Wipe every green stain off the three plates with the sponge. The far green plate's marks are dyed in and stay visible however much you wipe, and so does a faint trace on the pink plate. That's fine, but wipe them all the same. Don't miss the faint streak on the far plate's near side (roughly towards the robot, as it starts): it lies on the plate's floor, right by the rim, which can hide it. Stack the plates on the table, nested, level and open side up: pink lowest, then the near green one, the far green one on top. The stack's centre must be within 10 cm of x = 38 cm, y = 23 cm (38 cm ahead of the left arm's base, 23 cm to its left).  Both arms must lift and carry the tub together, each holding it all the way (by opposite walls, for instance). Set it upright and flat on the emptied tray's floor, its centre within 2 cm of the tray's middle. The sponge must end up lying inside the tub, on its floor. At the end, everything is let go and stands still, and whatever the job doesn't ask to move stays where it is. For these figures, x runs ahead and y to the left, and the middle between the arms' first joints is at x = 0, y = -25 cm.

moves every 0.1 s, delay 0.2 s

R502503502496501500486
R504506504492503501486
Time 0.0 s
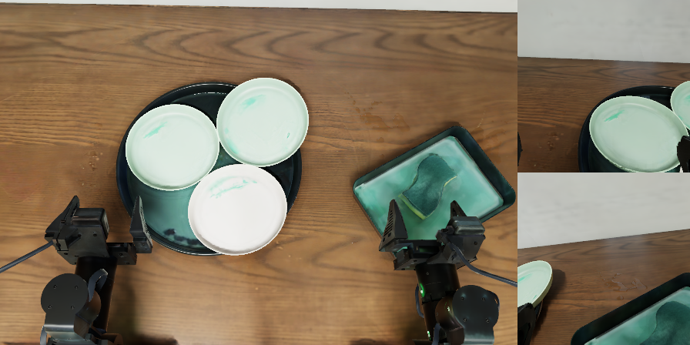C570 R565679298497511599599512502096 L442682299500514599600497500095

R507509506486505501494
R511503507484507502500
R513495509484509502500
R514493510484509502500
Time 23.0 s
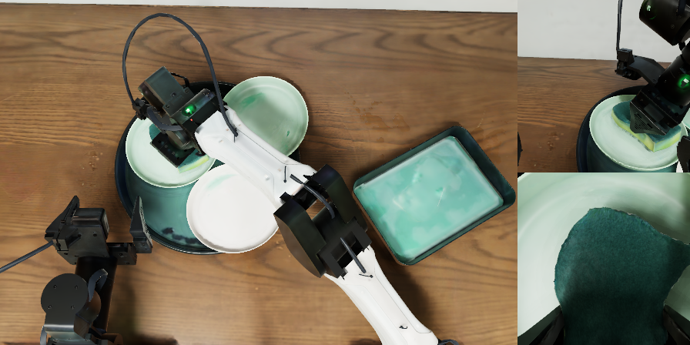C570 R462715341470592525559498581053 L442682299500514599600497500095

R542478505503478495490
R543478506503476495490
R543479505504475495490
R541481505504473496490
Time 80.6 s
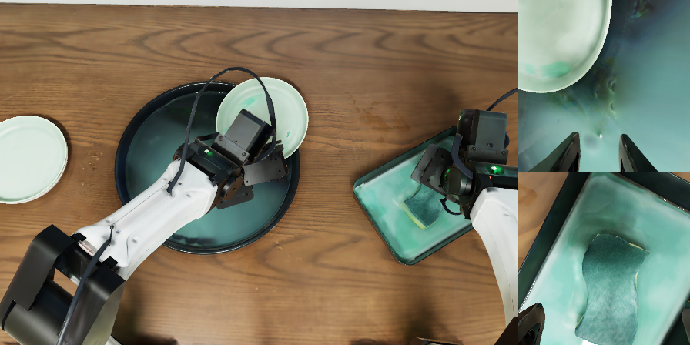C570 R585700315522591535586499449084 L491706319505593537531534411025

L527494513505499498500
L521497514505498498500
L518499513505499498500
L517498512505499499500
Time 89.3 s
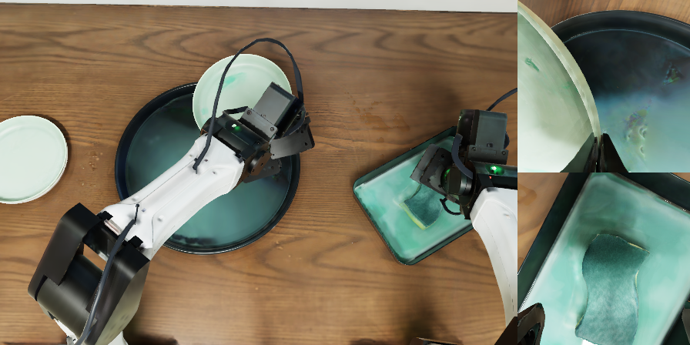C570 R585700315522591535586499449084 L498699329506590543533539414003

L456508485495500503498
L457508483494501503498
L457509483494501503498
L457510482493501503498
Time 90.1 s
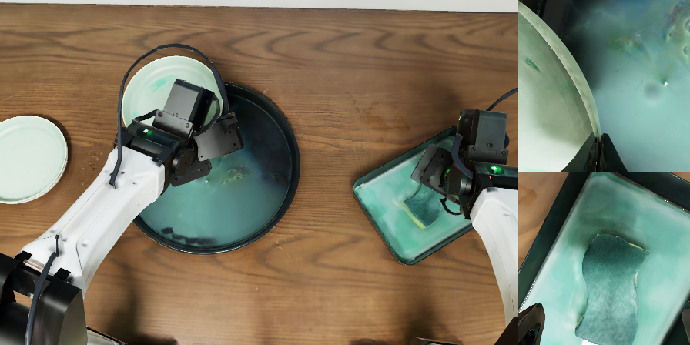C570 R585700315522591535586499449084 L468696326499591542536540416003

L459514480492502502498
L461515480492502502498
L461515479492502501498
L461516479492502501498
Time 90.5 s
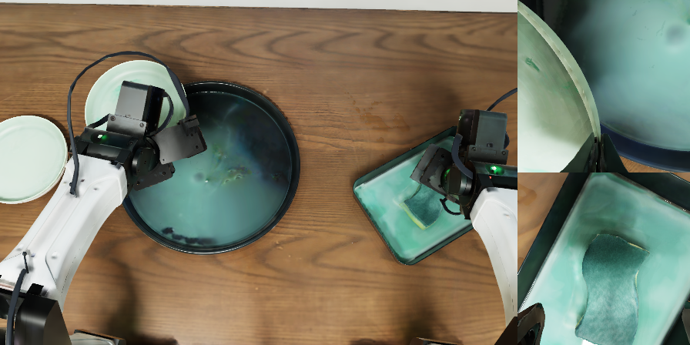C570 R585700315522591535586499449084 L453696324496591541537539416003

L463516480492502501498
L464517480492503500498
L464518480492503500498
L465518480493503500498
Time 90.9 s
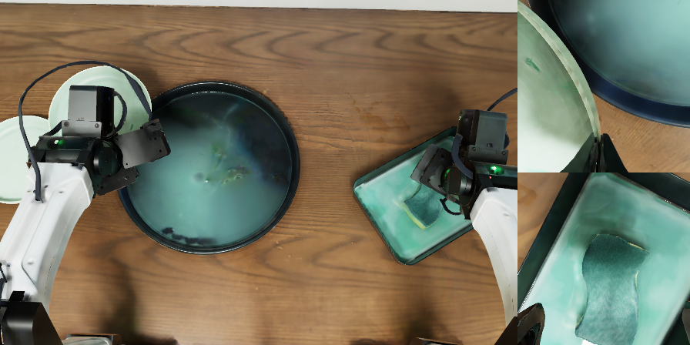C570 R585700315522591535586499449084 L438696322492592538539538416003

L466518480493503499498
L467518481493503499498
L467518483494503499498
L468520484493503498498
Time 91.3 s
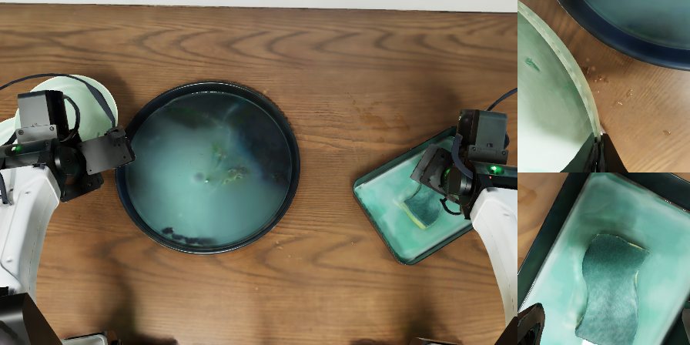C570 R585700315522591535586499449084 L421698318488593535540537416003

L467522485493503498498
L467523487493503498498
L467522490494503498498
L469520492495503498498
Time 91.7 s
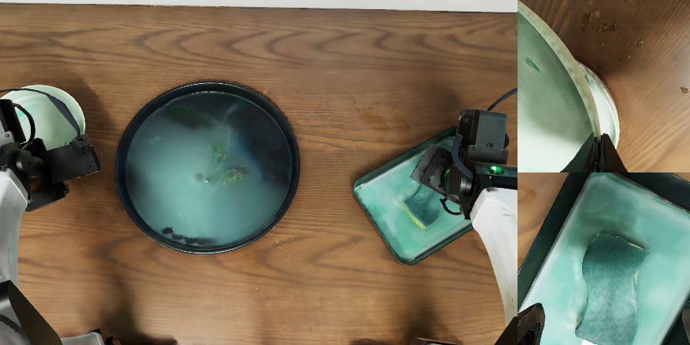C570 R585700315522591535586499449084 L408699314485594532541535416003

L472517496497503498498
L483513499498503497498
L493519500498503497498
L500524502499503496498
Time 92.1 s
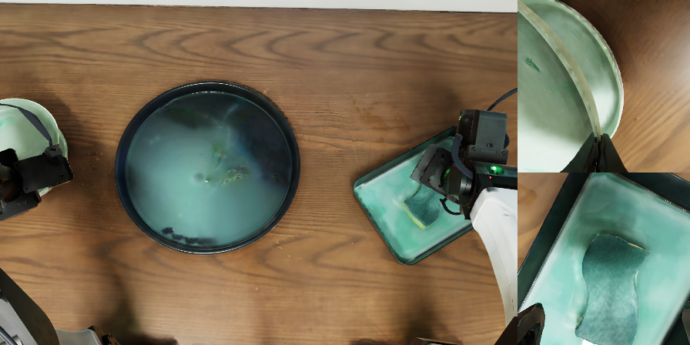C570 R585700315522591535586499449084 L396703311483594529541533415003

L503528499498502495498
L507531493496501493498
L509533490494501493498
L510532490494501493498
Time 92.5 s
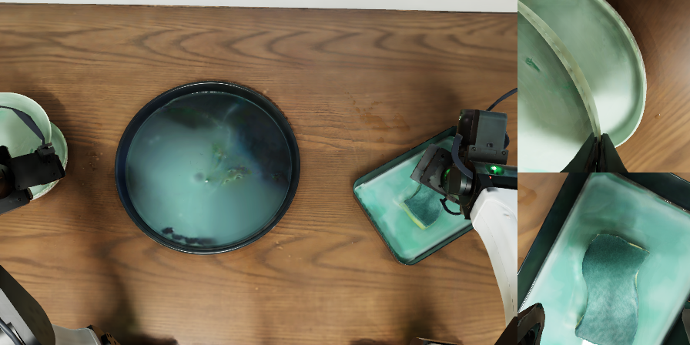C570 R585700315522591535586499449084 L392705313481593532538537415003

L510531490495501493498
L510531489495501493498
L510531489495501493498
L510529489495501493498
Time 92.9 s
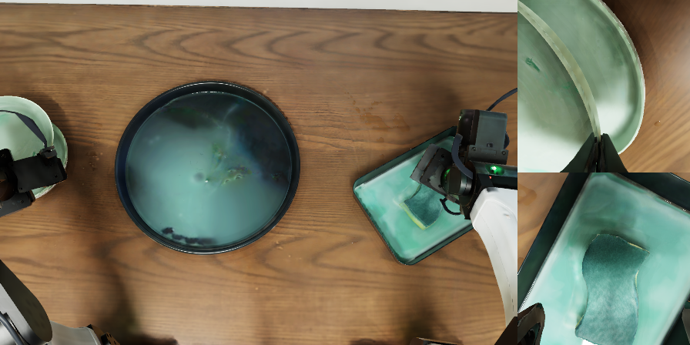C570 R585700315522591535586499449084 L392708314481593532538537415003

L511525489495500493498
L511523489495500493498
L511522490495500493498
L511522490495500493498
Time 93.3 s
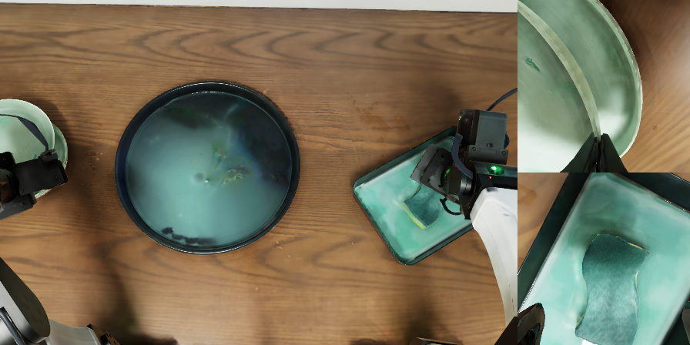C570 R585700315522591535586499449084 L392710313481593532538536415003

L511522490495500493498
L509517492496500494498
L506509496498500497498
L503503498
L502502498
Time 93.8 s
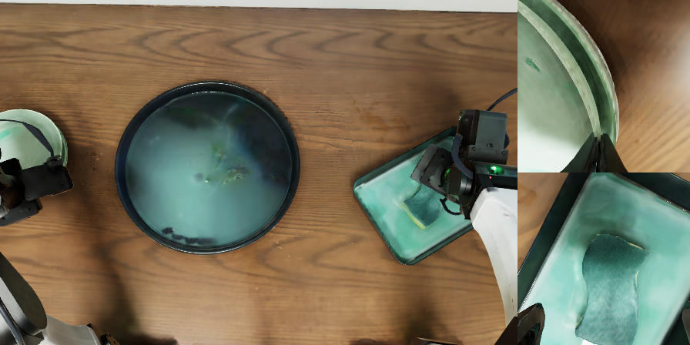C570 R585700315522591535586499449084 L394715311486595528539531413003

hold
hold
hold
hold
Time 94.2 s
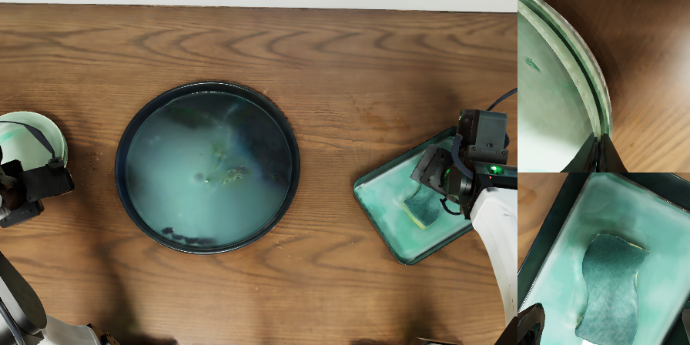C570 R585700315522591535586499449084 L394716311487595527539530413003

R505501502499495501460 L500500500500500500524
R509501504498491502460 L500499500500500500524
R514501508497484504466 L500499500500500500515
R517499513497478505483
R517496517498473505492 L500494500502500501500
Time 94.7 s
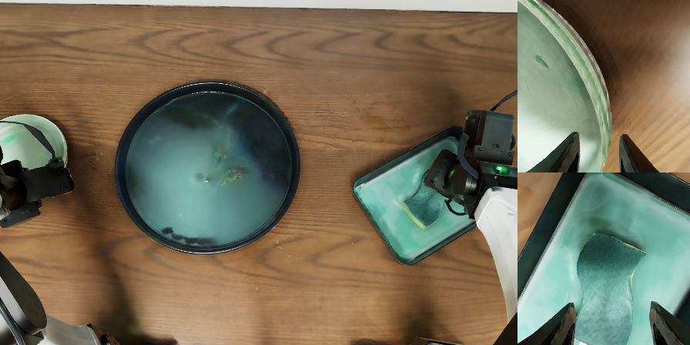C570 R587701315520592534587500451041 L394716311487595527539530413025

R516495518499471505500 L501489499504500502500
R514496518499469505500 L501481498504500502500
R515495518499469506500 L500472499505500503500
R515495519500469506500 L500464498503500502500
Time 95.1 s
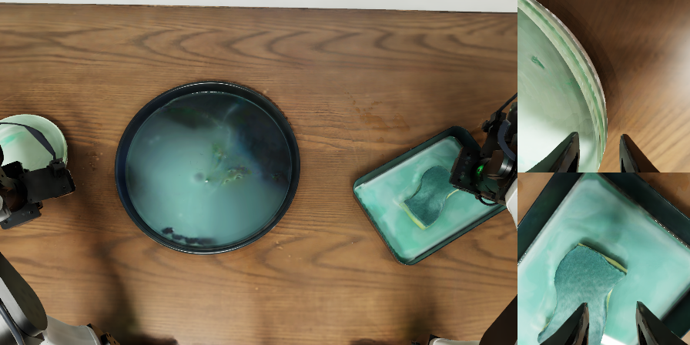C570 R595702317509595531595502468029 L395715310487595528539531413025

R516495519501469506500 L500459498501500501500
R515495518502471505500 L509459504503495500500
R514495518502472505500 L519462508506489499500
R511495516503477504500 L524470507506487499500
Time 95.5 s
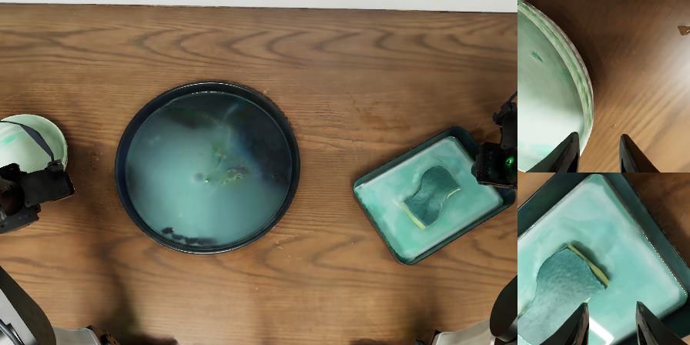C570 R602702320495596526599508493029 L397708306489596525540527413025

R510496515503479503500 L529478506506486498500
R510496513503480504500 L532485502504484498500
R512496514502481504500 L539491497502483497500
R509497512503485503500 L528496494501486497500
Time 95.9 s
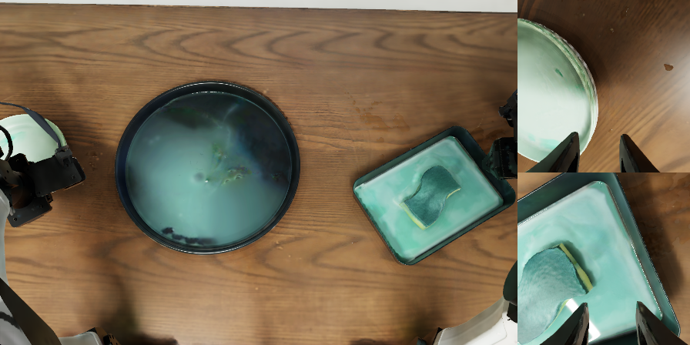C570 R607702323486596523598512513029 L406701308489595529549530418025

R509497512503485503500 L527497494501485497500
R509497511502484504500 L531496493501484497500
R514498512502483504500 L539496493501484497500
R510499510502486503500 L526496495501486498500
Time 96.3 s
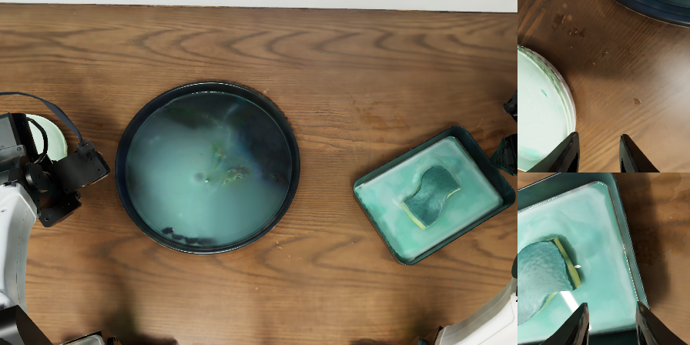C570 R610702325480596518595515527029 L418700307491596528560528425025

R510499511503486503500 L525496495501484498500
R510498511502485504500 L530497494501484498500
R513499512502484504500 L538496493502483497500
R510501510503487504500 L525496495502485498500
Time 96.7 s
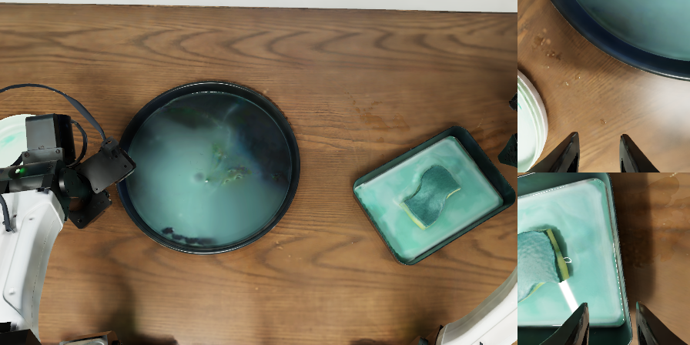C570 R614701327475596513591518538029 L430700306492596527569525432025

R505501508504491503500 L524496495502484498500
R501499506503495502500 L529497494501483498500
R500498505503497502500 L537496494502483497500
R499499504502498502500 L525495497502485498500
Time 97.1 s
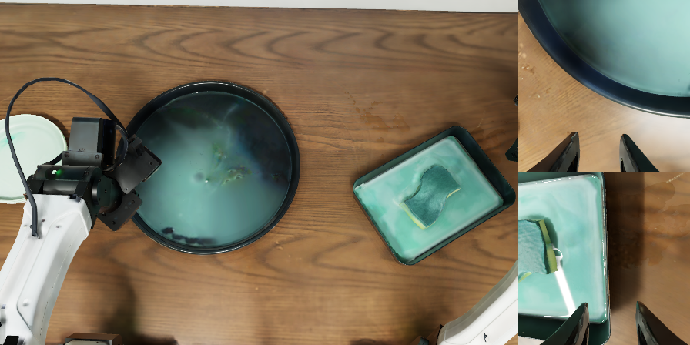C570 R617702328472596510585520548029 L444700304493596526578521441025

R499501503502498502500 L524495498503484498500
R499501502 L529495499503483498500
L537495500503483497500
L525494503503485498500
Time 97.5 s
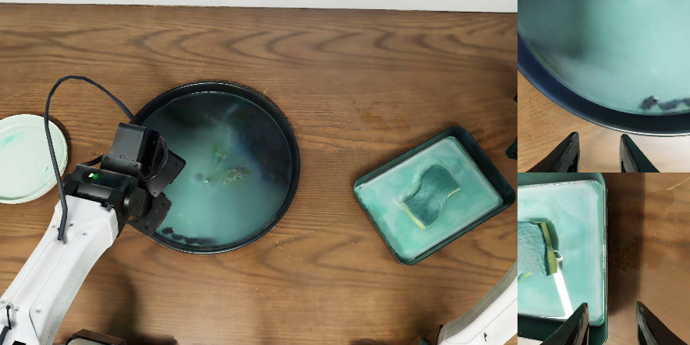C570 R617702329471595511584520550029 L454700302495597525584518449025

L527490506504484498500
L532489506505483497500
L540490505505483496500
L528491506505485497500
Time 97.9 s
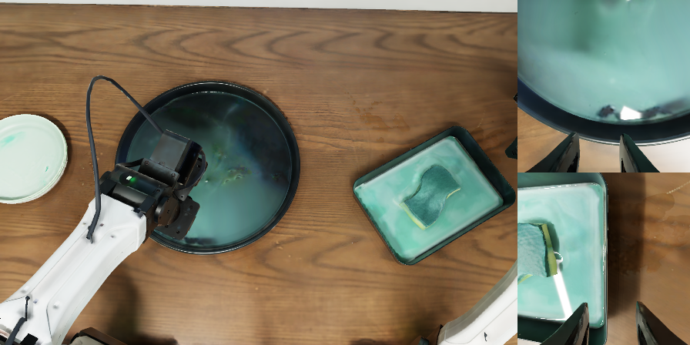C570 R617702330470595512584520551029 L467701299496597523591513461025

L528491506505484497500
L533491506505484497500
L541491505505484497500
L530491506505486498500
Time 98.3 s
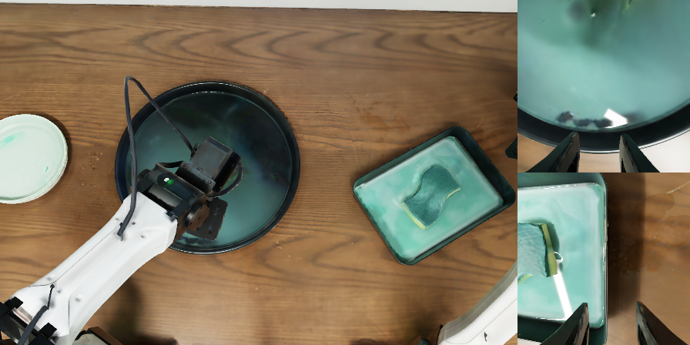C570 R617702330470595512584520551029 L478702298497597523596510473025

L530491506505485497500
L534491506505484497500
L542492505506484496500
L531493505505487497500
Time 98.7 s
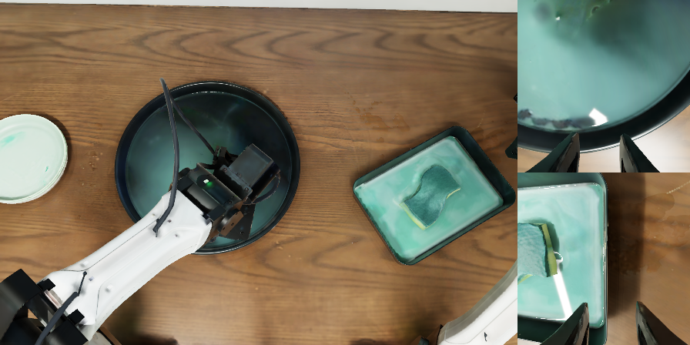C570 R617702330470595512584520551029 L489701297497597523599506485025

L530493505505486497500
L535492506506485496500
L544492505506485495500
L532493504505487497500
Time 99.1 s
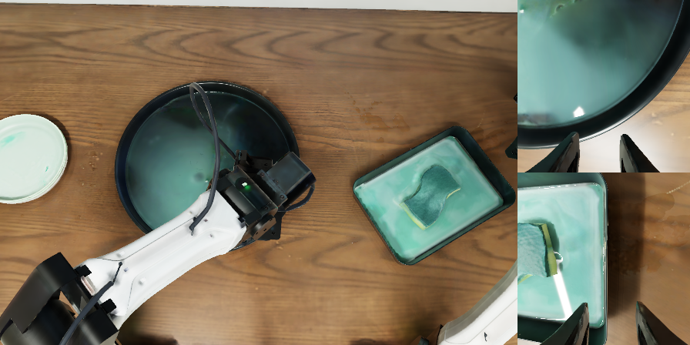C570 R617702330470595512584520551029 L499702296498597523600503495025

L532493505505486497500
L536493505505486496500
L544494504506485495500
L532494504505488497500
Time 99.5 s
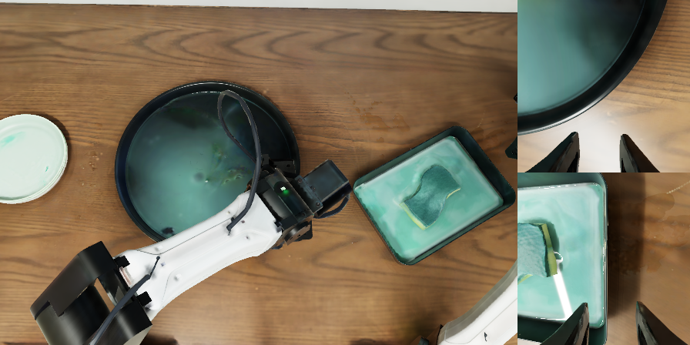C570 R617702330470595512584520551029 L511702295499597524600499508025

L532494504505487497500
L536494504505486497500
L545495503506485495500
L533495503506488496500
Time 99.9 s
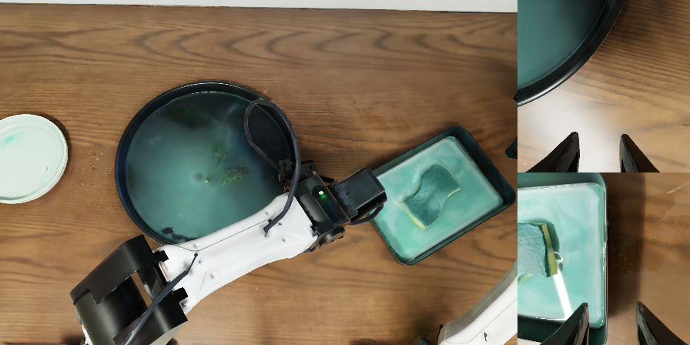C570 R617702330470595512584520551029 L522702294500597524598495519025

L531495503505487497500
L535494504505487497500
L543496503506486495500
L534497502506489496500
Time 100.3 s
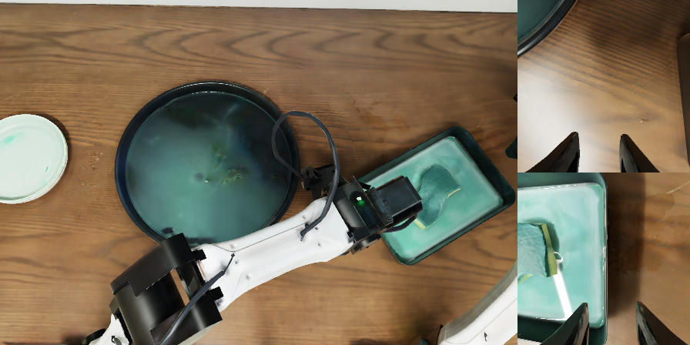C570 R617702330470595512584520551029 L536702294502597526594490533025

L528496502505489497500
L524495504505490498500
L525495504505492497500
L521497503505493498500
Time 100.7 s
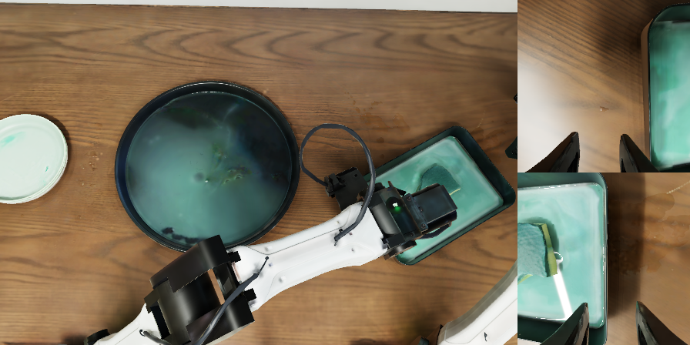C570 R617702330470595512584520551029 L545703292503596526590486541025

L517497503505494499500
L514497503505495499500
L513497503505496499500
L512496503505497500500
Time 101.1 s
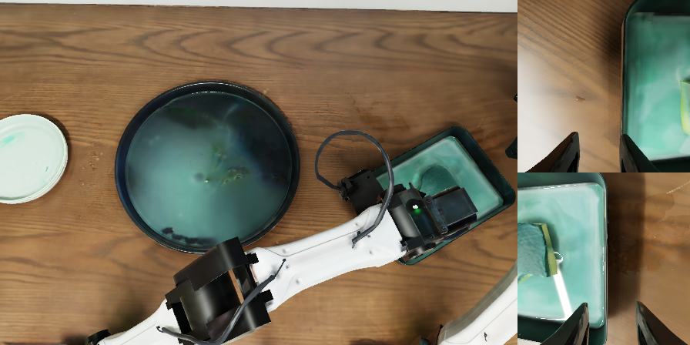C570 R617702330470595512584520551029 L551703292504596527586483547025

L512497503505497500500
L512497503505497500500
L509498503504498500500
L506497503504499500500
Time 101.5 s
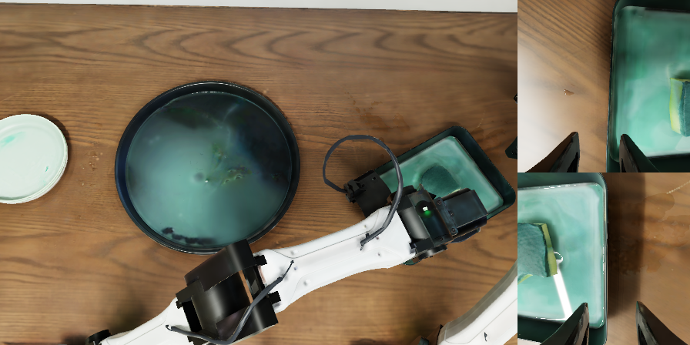C570 R617702330470595512584520551029 L554703292504596528584482550025

L503497503504500501500
L503497503504500501500
L503497503504500501500
L503497503504500501500
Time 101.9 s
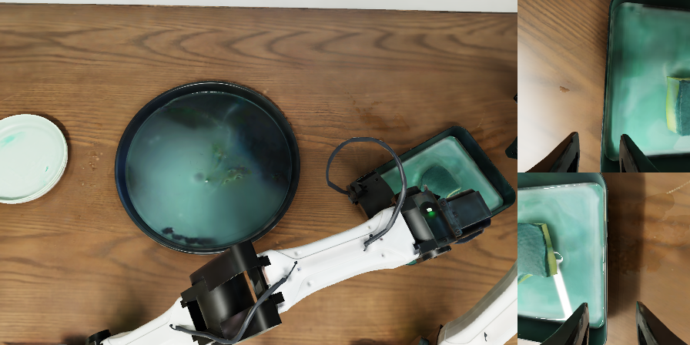C570 R617702330470595512584520551029 L555703292504596528583482552025

L502498502504501501500
L501499502503501501500
hold
hold
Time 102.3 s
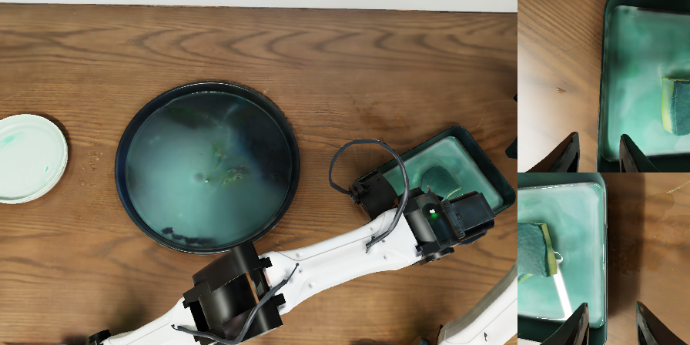C570 R617702330470595512584520551029 L556702292503595530584481551025

hold
hold
hold
R495514500 L500514505
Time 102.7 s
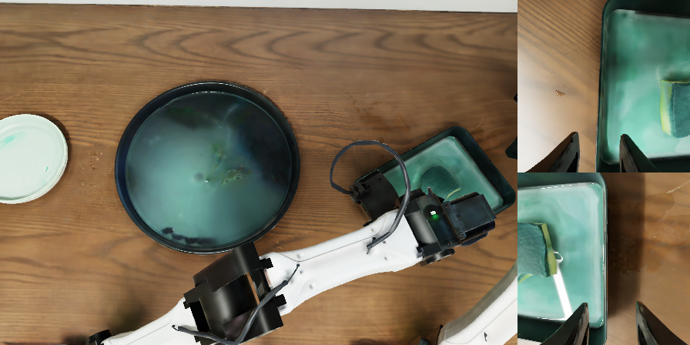C570 R617702330470595512584520551029 L556702293503595532584480551025

R490525501500501500500 L500525509500502500500
R485531497498501502500 L496534511499503502500
R486518496498501502500 L489530506498503505500
R486512499 L488527508498502504500
R485512501 L491523508498502503500
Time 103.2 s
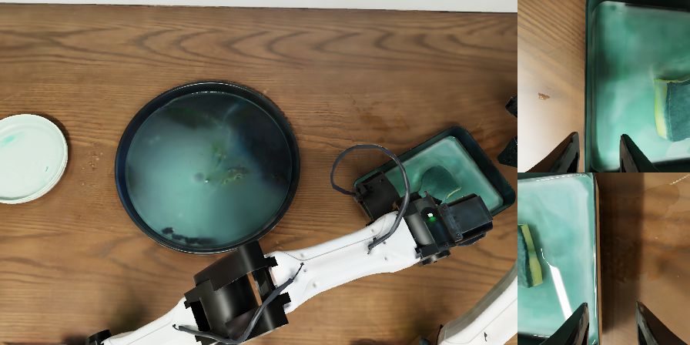C570 R617710329470595512585521549029 L558707294506594533584478549025

R484512501 L491522507498502503500
R484509500 L491522506498502503500
R486507500 L491522505497501503500
R487506500 L491521504497501503500
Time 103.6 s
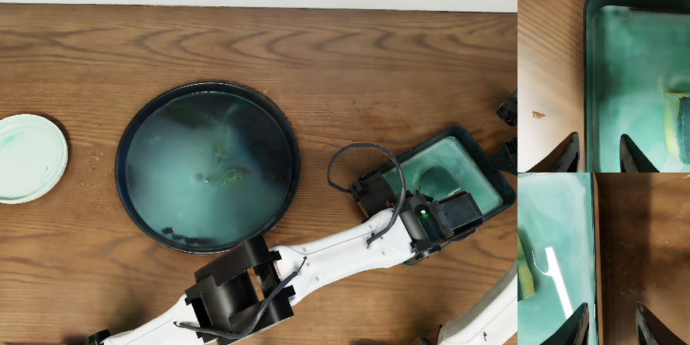C570 R615716329470595512585521548029 L558712297506594533585478547025

R488505501 L491519504497501503500
R487505501 L491519503497501502500
R487506501 L491519502497501502500
R487504500 L491517501497501503500
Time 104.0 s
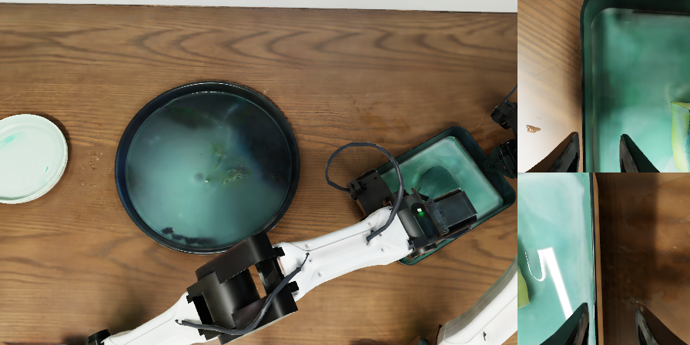C570 R614718330470595512585521548029 L557715298506594533586478547025

R489501500 L491513500497501503500
R490500500 L492511500497501502500
R490499500 L493510500497500502500
R490499500 L492510500497500502500
